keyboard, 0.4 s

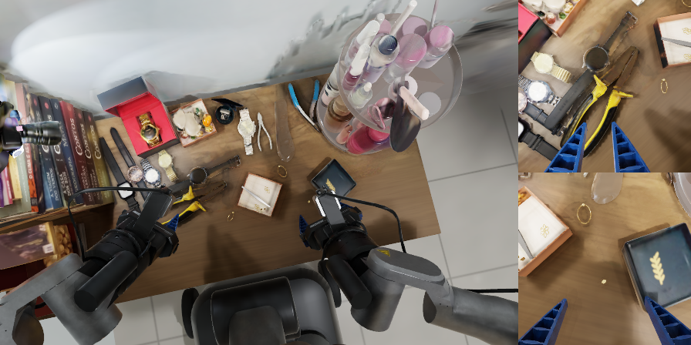R 139 813 1, -22 87 45, 90 0 44, 77. L -195 749 -7, 23 87 44, 88 0 -47, 25. Camera 862, 0 99 12, 100 0 0

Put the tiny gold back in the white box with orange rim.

R> a3 f8 w5 x44 L> x1
